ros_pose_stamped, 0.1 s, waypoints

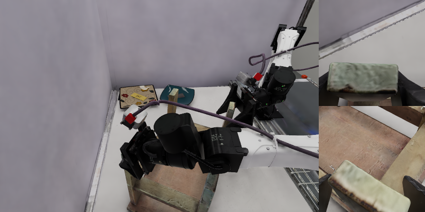R 333 4 217, 97 12 -22, 12 -99 0, 71. L 650 153 226, 83 -45 -34, -47 -88 2, 48. Camera 583 472 644, -5 -79 -61, -100 6 0
right_pose: {position: {x: 0.3325, y: 0.0039, z: 0.2171}, orientation: {x: -0.779, y: -0.049, z: -0.623, w: 0.039}}
right_gripper: {position: 0.0708}
left_pose: {position: {x: 0.6500, y: 0.1531, z: 0.2264}, orientation: {x: 0.796, y: -0.194, z: 0.554, w: 0.145}}
left_gripper: {position: 0.0480}

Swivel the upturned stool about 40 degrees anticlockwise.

right_pose: {position: {x: 0.3317, y: 0.0015, z: 0.2169}, orientation: {x: -0.779, y: -0.046, z: -0.624, w: 0.033}}
right_gripper: {position: 0.0716}
left_pose: {position: {x: 0.6537, y: 0.1533, z: 0.2297}, orientation: {x: 0.792, y: -0.181, z: 0.566, w: 0.141}}
left_gripper: {position: 0.0050}
